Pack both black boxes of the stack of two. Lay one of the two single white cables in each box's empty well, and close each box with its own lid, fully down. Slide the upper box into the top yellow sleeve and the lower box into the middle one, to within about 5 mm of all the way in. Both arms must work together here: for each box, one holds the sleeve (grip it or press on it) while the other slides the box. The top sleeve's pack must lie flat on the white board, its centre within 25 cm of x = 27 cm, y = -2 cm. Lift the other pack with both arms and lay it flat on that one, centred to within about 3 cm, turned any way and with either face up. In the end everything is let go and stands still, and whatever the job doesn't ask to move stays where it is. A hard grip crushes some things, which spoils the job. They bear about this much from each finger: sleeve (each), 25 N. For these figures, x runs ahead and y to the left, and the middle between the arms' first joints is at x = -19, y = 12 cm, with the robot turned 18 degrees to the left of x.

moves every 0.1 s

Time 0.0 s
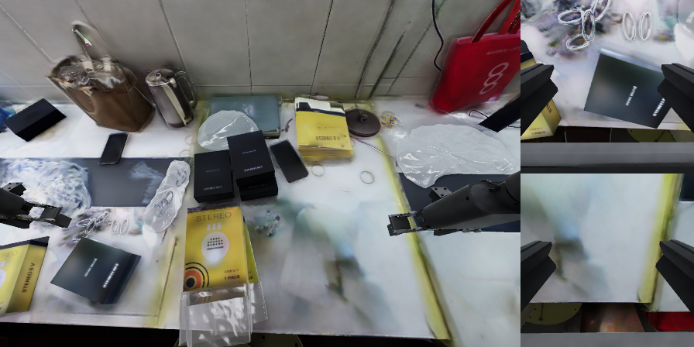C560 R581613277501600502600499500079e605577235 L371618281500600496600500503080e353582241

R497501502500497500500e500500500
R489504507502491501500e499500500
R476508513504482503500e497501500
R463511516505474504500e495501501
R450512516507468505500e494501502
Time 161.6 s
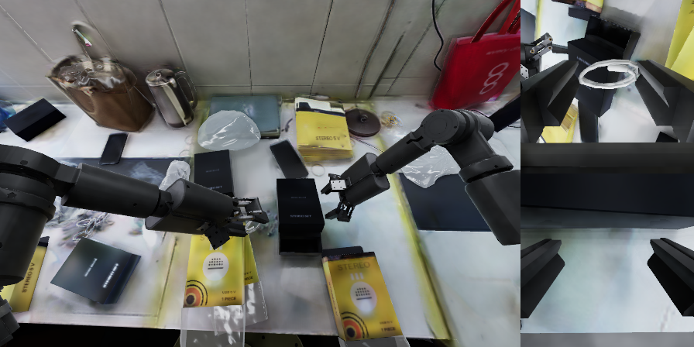C560 R547647305466594495501506600068e598568244 L498609279558581507424558471049e391574250

L542532496503513495500e519510489
L542534495504513495500e519509489
L539534495505512495500e519508489
L535532495506511496500e518507489
L528528495505509496500e515506490
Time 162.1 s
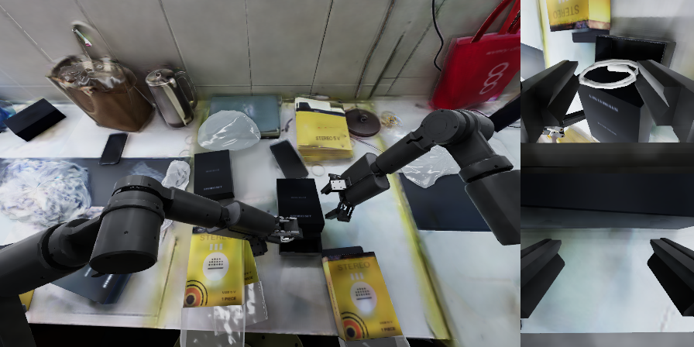C560 R547647305466594495501506600068e598568244 L518627277566575501425566495049e400578245

L521521496504507497500e511505492
L512513498503504499500e507503495
L505504499e502501498
hold
hold
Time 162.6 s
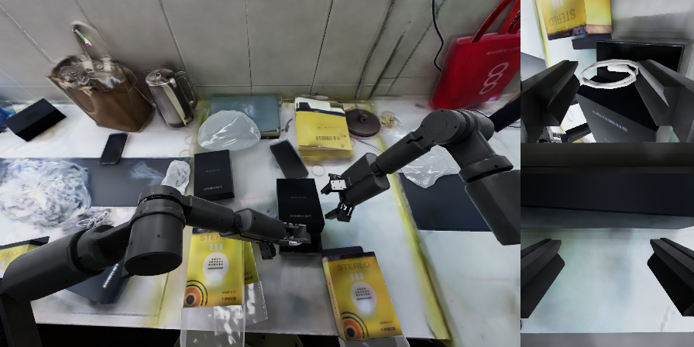C560 R547647305466594495501506600069e598568244 L522631276567574500426567501049e404579243

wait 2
L502506500500500500490
L504512500
L505514500
L505513500
L505513500e507505492
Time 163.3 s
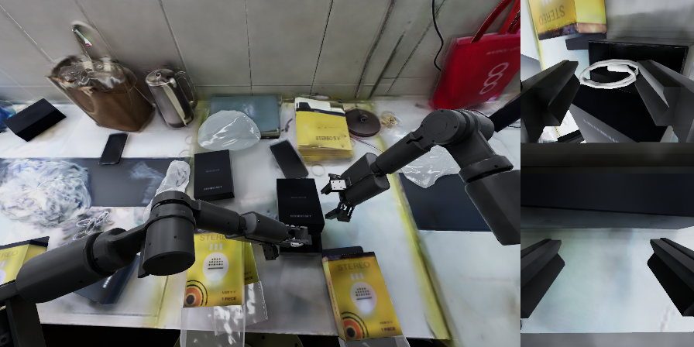C560 R547647305466594495501506600069e598568244 L524637276567574500426567501049e405580241

L505513500e508505492
L505513499
L503508500
L503508500
L503511500
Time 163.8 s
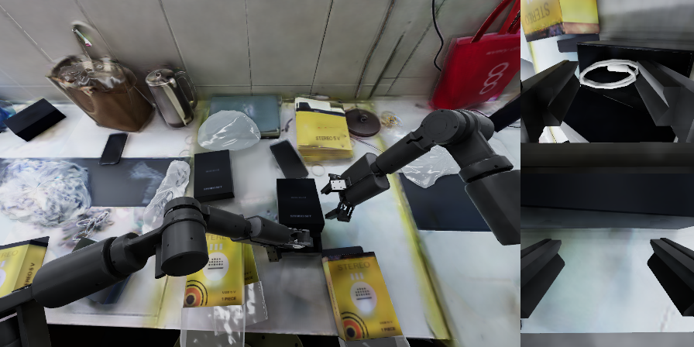C560 R547647305466594495501506600069e598568244 L526643276567574500426567501049e408581239

L503514500
L504514500
L503508500
L502501500500500500514
L503497500500500500512
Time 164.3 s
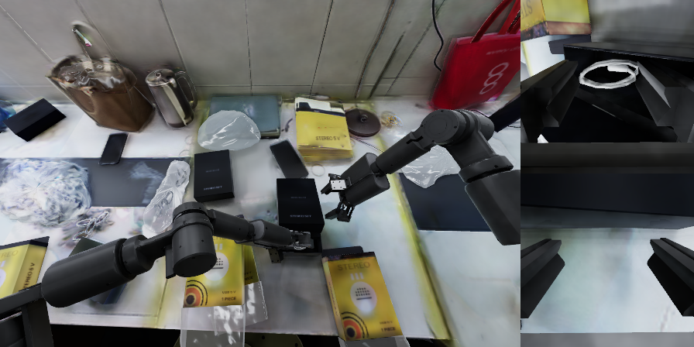C560 R547647305466594495501506600069e598568244 L528647276567574500426567501053e409580239

L502498500500500500510
hold
hold
hold
L499494500
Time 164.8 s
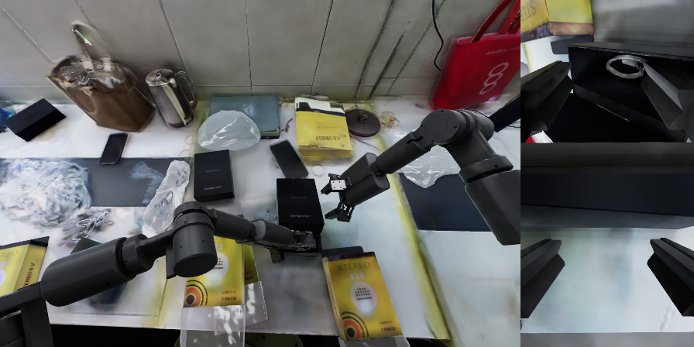C560 R547647305466594495501506600069e598568244 L528647276567574500426567501058e409580240

L497489500
L496487500
L495487500e497505496
L496490500e500506495
L498490500500500500460
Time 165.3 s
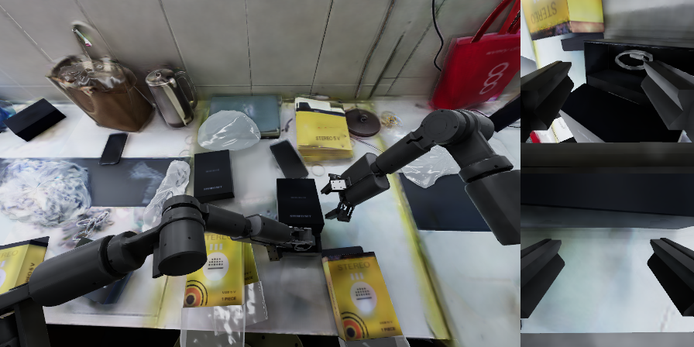C560 R547647305466594495501506600069e598568244 L526640276567574500426567501054e408580240

L499488500500500500460
L499486500500500500460
L499486500500500500473
L499491501500500500493
L499497501
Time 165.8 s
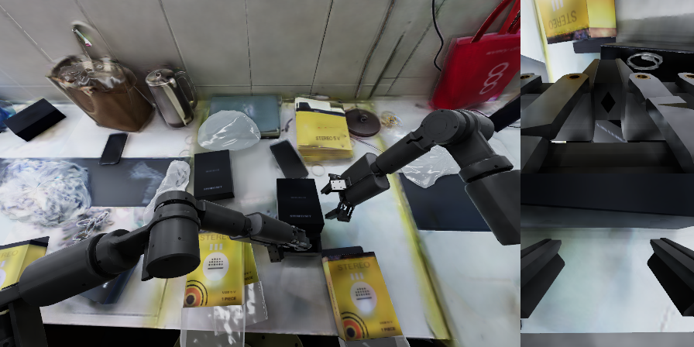C560 R547647305466594495501506600069e598568244 L527634275568574499426568502000e408579241

hold
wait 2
L500498501499498500500e499500500
L498492504497495500500e498500501
L495485508494491499500e496499503
L493480511492487499500e494498504
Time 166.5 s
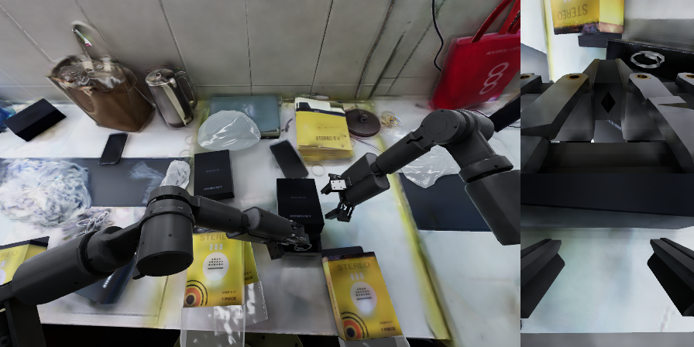C560 R547647305466594495501506600069e598568244 L525630277568573501427568488000e407579242

L491478512491485499500e493498505
L490477512492485499500e493498505
L490479512493486499500e494497505
L493483509494489499500e495497504
L496489506496493499500e498498502
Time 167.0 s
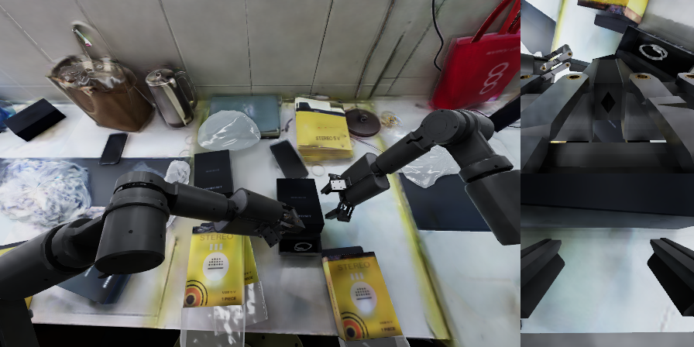C560 R547647305466594495501506600069e598568244 L521619282568573507434565462000e404578244

L498496503e499500501
hold
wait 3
L499500500e500500500
L498502503498496500500e500500500
L497504506495492500500e500499500
